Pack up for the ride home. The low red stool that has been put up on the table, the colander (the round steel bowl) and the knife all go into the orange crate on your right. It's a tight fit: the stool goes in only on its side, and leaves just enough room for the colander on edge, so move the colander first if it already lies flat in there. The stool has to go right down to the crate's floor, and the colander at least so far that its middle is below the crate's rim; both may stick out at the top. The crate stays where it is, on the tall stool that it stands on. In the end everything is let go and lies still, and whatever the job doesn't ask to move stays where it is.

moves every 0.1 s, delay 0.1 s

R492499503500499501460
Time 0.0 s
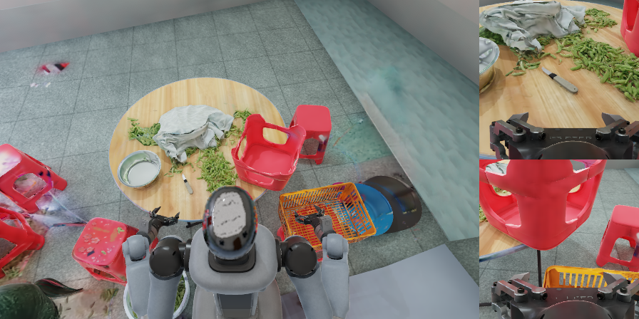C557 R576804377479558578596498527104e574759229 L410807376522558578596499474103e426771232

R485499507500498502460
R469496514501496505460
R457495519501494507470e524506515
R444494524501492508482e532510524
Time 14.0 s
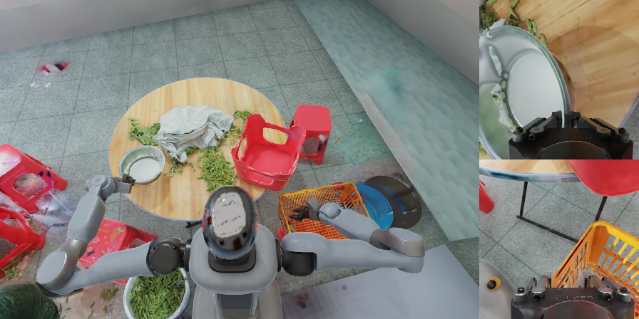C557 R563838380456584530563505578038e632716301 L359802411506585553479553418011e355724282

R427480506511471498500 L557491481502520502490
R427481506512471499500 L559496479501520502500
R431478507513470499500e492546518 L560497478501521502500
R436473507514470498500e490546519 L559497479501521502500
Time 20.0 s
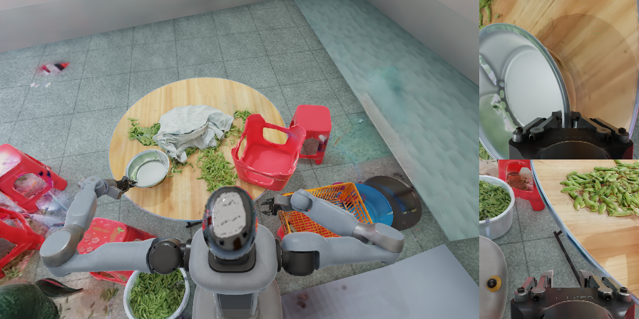C557 R524826382445581520507481598038e629736310 L354816416524583551458556429011e353717296

L502497502
L502497502
L501498502
hold
hold
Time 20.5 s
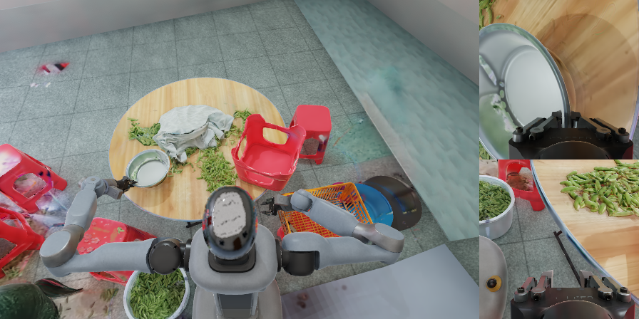C557 R524826382445581520507481598038e629736310 L354815416525582551458557429011e353717295

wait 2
L502493499
L503487497
R494495497497498501500 L510476494
R487490495494497502500 L515469490500501500490
R474478495493493504500 L527464487501504500490
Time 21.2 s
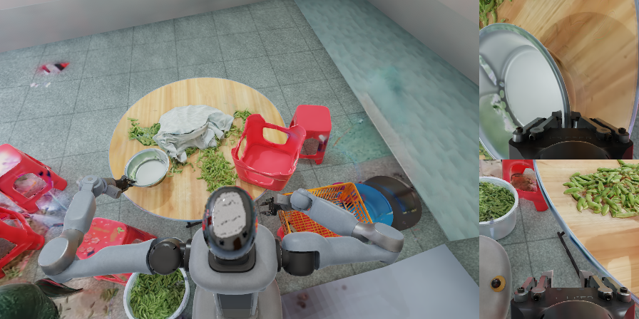C557 R522825381444581516506484599038e629737312 L356809413524583550458556428011e354720290

R466469492492489505500 L536464484501506501490
R460456496498484503500 L545472481501508502490
R459447498504480501500 L550479480501510502490
R460441501512477500500 L552485477500511502490
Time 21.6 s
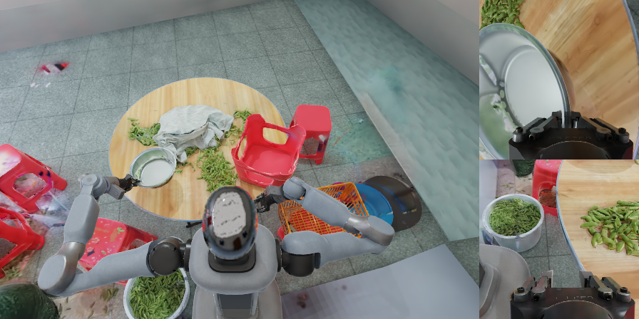C557 R509811377440580499487492599038e625742322 L370796406527583549451555433011e356726280

R465441503518476499500 L551486478500510503490
R470444503522476499500 L551486478501510503490
R474447504523476498500e485497534 L552487477500510502490
R476449504524477498500e483493535 L551488475500510503490
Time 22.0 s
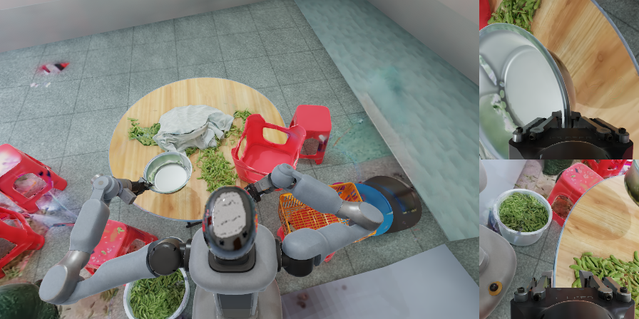C557 R496788378442581499455469584038e618743338 L390790398530584545440553440011e357729274

R475449505524477498500 L551488476500510503490
R478458504521480498500 L549489476500510502490
R477465505519482498500 L546490477500510503490
R479480504514486498500 L538492480499508503490
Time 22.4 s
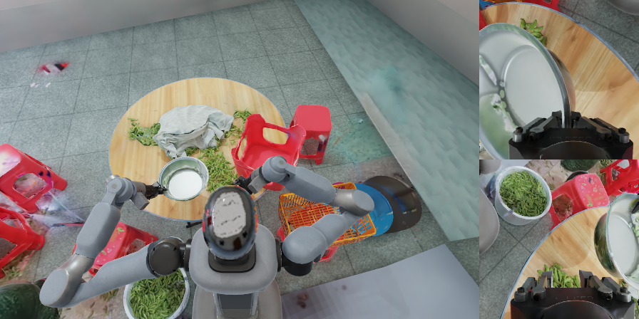C557 R486769381443582508433448552038e611739351 L409785389533585541431551449011e358729273

R478491503511489499500e488483520 L533493484499506502490
R484505502505494499500e494485512 L522496489500504501490
R488511502502498499500 L516497491500503501490
R494509501 L508499496
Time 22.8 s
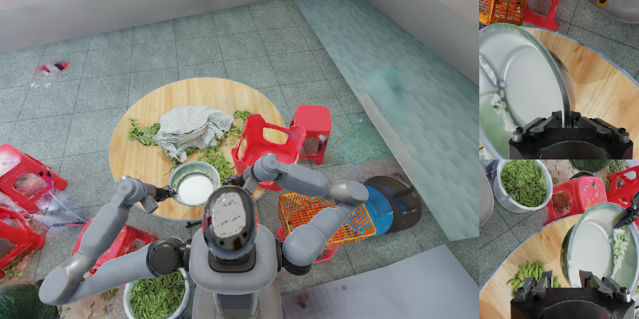C557 R478766382442581512427442536038e606734358 L421783384534586537426549455011e357729274

R498504499 L503500499
R500502499 L500500499
R500502499
R500502499
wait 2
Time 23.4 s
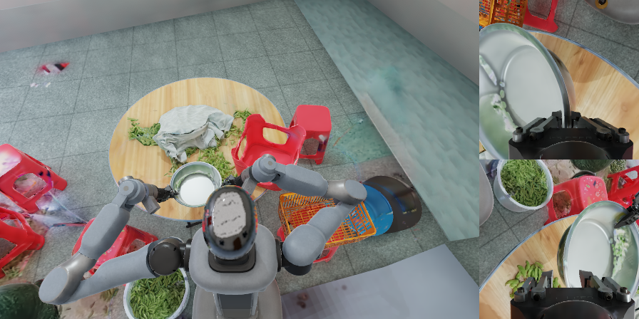C557 R477768382442581512426442535038e605734359 L423782383534586537425549455011e357728275

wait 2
R494506500
R487513500499500501500
R482519500
R481523501
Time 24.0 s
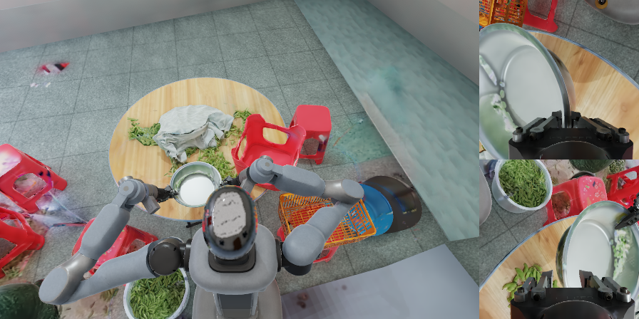C557 R474771382442581512427442536038e603736361 L423782383534587537425549455011e357728275

R483522501e488506509
R485521501e489505508
R488518503
R489515502
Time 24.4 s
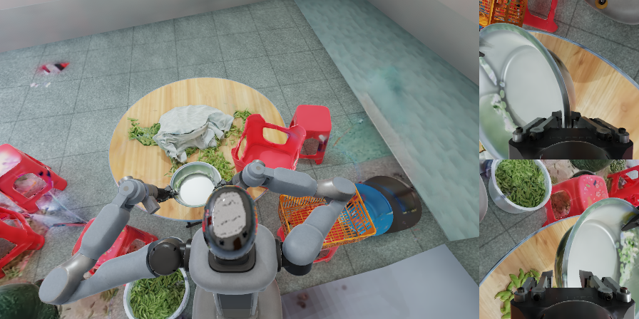C557 R467780383442581511427442536038e598739364 L423782383534587537425549455011e357728275

R495509501
R499503500
hold
hold
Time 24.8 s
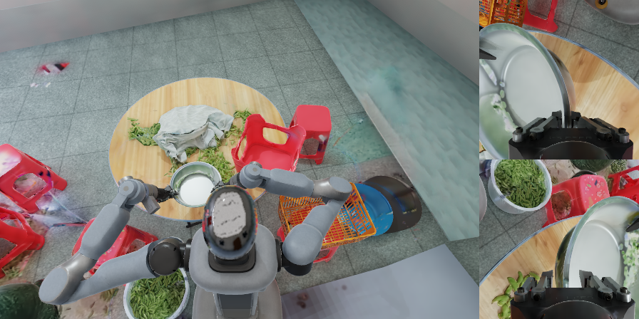C557 R465783383442581511427442536038e596741365 L423782383534587537425549455011e357728275

R500499501500500500462
R500499501500500500462
R500499500500500500474
R500500500500500500490
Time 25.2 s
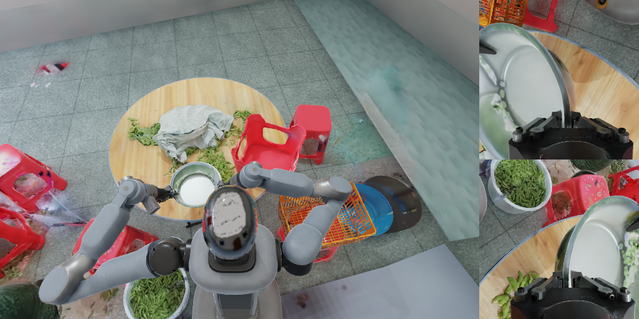C557 R465783383442581511427442536011e596741365 L423782383534587537425549455011e357728275

R500500500500500500490
R500499500500500500490
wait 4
L500500501500500500534
L500500501500500500534
L500501500500500500528
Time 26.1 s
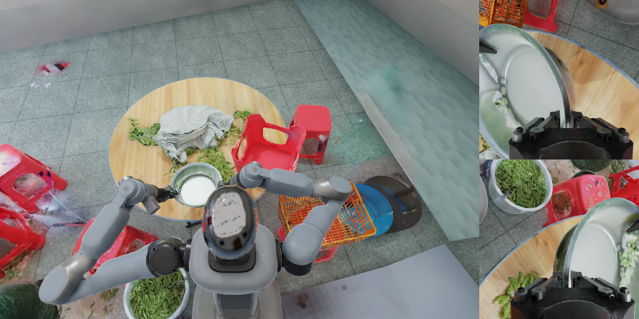C557 R465783383442581511426443536011e596741365 L423782383534586537425549455025e357728275

L500501500500500500510
hold
hold
hold
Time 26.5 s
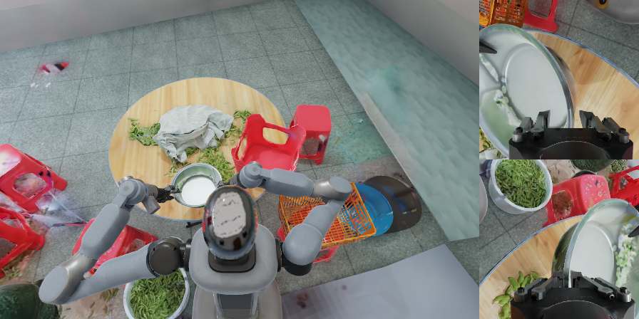C557 R465783383442581511427443536011e596741365 L423782383534586537425549455043e357729274

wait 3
L497492496
L494485493
R507502497497501501490 L488471490
R515503493495503501490 L485463486501499499500
R530508485490508502490 L485467489501495497500
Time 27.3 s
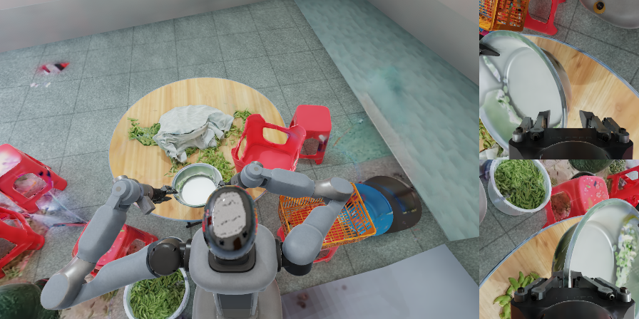C557 R467783383441580510428443538011e599741362 L420774379534587536426549454043e359731271

R539509478486510504490 L486475491499491494500e507499481
R552512474481514505490 L491490495497486490500e508494477
R557512470478516506490 L493504498496483488500
R561514469477517505490e545484419 L497512499496482487500
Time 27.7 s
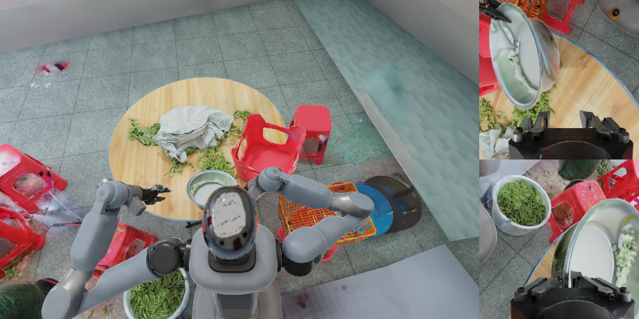C557 R485786374437578502440450562011e615740343 L415767376538583540440555443043e362732263

R561514469477517506490e537472418 L499514500496481486500
R561514469476518506490 L500516499495481486500e512495476
R562515470474518505490 L500516500495482486500e511493478
R562514473474519506490 L500516499495482486500
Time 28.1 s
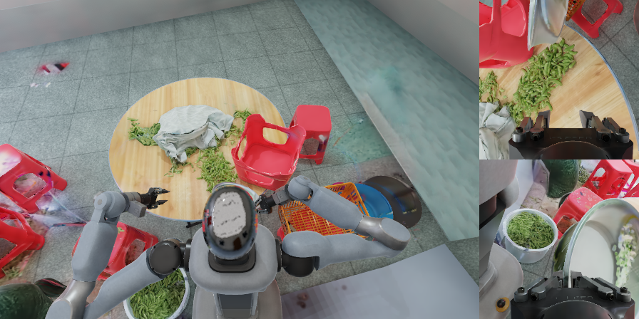C557 R510790362430571493462472588011e630726311 L415772376542577548471561427043e368733253

R563515475474520506490 L500515499495481486500
R564515477474520505490 L501515500495482486500
R563514479474520505490 L502515500495482486500
R562512484474520504490 L501515500495482486500
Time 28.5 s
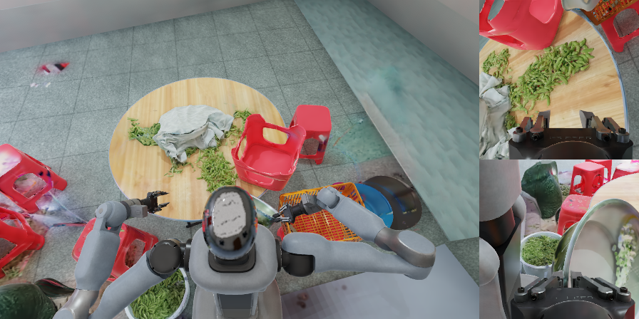C557 R534794353421560489490505599011e632705294 L414778377544571555505559420043e373734246

R562512487474520504490 L501515499496482486500
R561510494475521504490e497483503 L501515500496481485500
R562509498475521504490e498488507 L502516500495481485500
R561506507475521503490 L502514500496483487500
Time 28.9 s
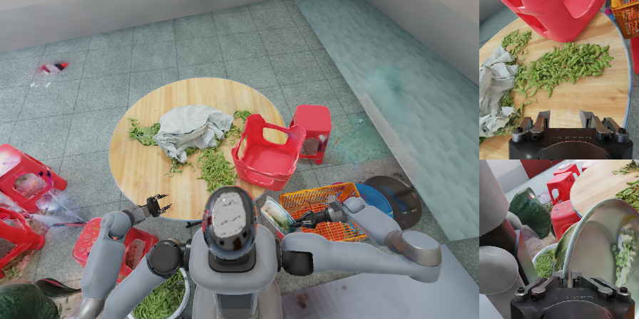C557 R558797350414551493516540590011e630697291 L414784377541565563540550423043e379736239

R559504514475521502490 L502512501497485488500
R551499528476521501490 L502509501497489491500
R545496538478521500490 L501506501498493494500
R532492541484516500490 L501502501500497497500
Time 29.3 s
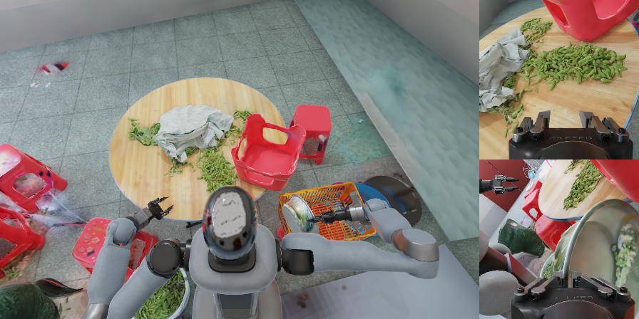C557 R579797359412548501539569561011e631699294 L414789378538563568561538431043e384738236

R522491538488512499490
R512492529492508499490
R508494520495505500490
R503497509497503501490
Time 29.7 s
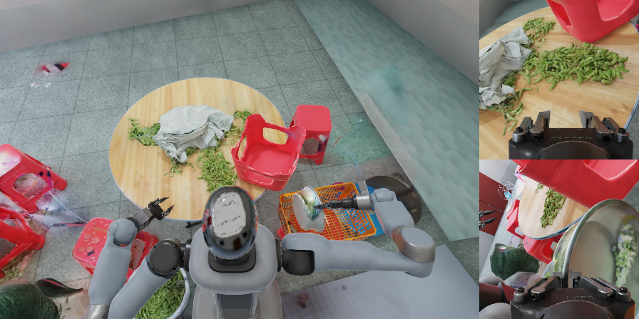C557 R587794372414551507549576542011e632704296 L414790378538562569563537432043e384739235

R500498503
hold
hold
hold
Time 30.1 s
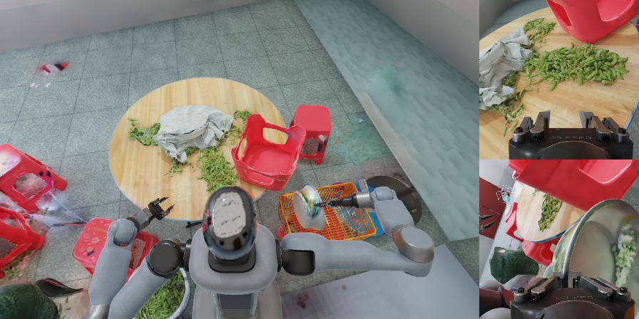C557 R587794374414551508549577541011e632705296 L414790378538562569563537432043e384739235

hold
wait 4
R499509500
R498518501500500499490
R495536501500500498490
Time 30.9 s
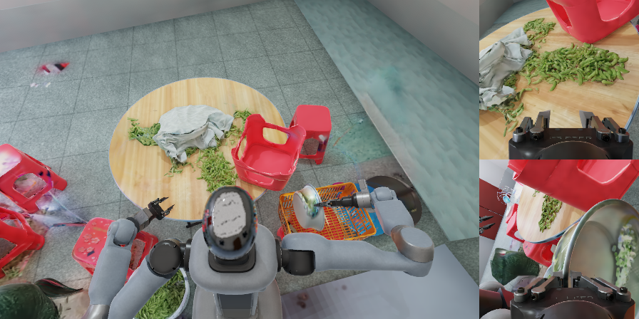C557 R587795374414550508549577540011e632707297 L414790378538562569563538432043e384739235

R494547500
R493553498500500498490
R494554498
R493554498501500498490
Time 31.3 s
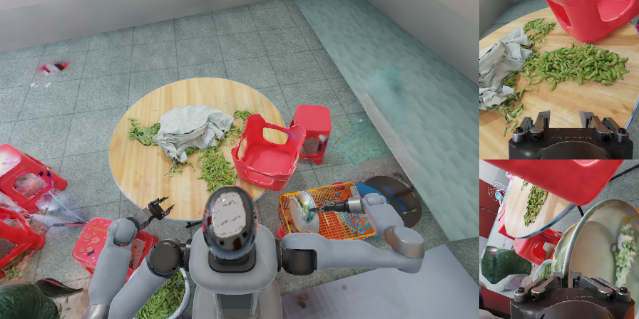C557 R585814375415552509551576541011e632717301 L414790378538562569563537432043e384739235

R493555499500500497490
R494553499
R494551499501501498490
R494542498e493532501
